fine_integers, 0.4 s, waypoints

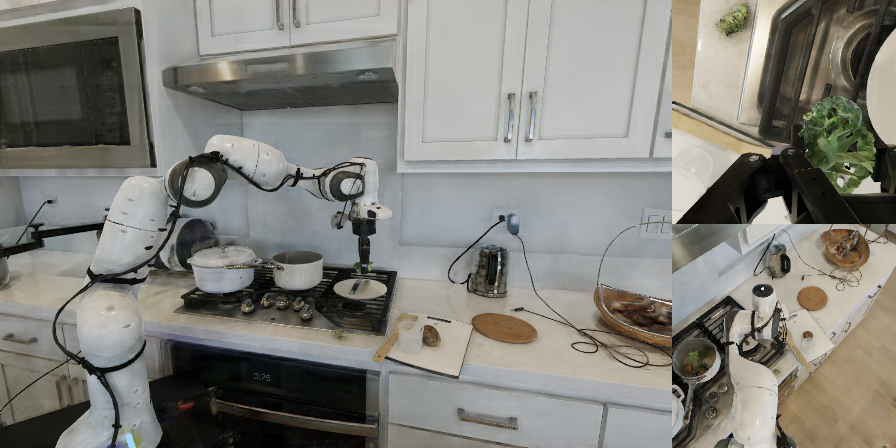R 672 -25 190, 0 2 -100, 57 82 2, 38. Camera 54 -817 515, 54 83 -18, 84 -55 -1
67164,-2492,18992,-9426,-29953,-278,3845

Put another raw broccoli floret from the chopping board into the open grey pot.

63401,13595,21792,-10646,-29644,27,10
